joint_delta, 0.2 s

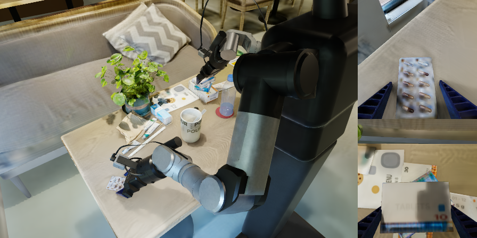R joints -48 -20 32 -78 -17 74 -49, 532 -111 97, 54 1 -84, 3 -100 0, 102. L joints 17 36 -5 -99 -14 44 17, 302 506 11, 57 48 -67, 65 -76 1, 79. Camera -254 653 839, 58 -44 -68, -61 -79 -1

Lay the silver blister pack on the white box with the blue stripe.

R500500500500500500500497 L498500498504501499501499
